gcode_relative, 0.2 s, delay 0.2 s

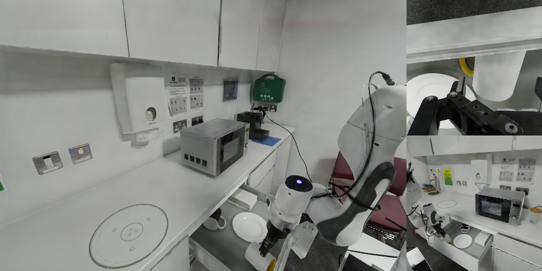R 354 171 -76, 18 -3 -98, -7 100 -4, 87. Camera 144 662 548, 74 -59 -32, -62 -78 0

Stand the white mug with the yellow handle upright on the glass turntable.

G91 G1 X2.7 Y0.2 Z-13.6 A0.0 B0.3 C0.3 S87.4
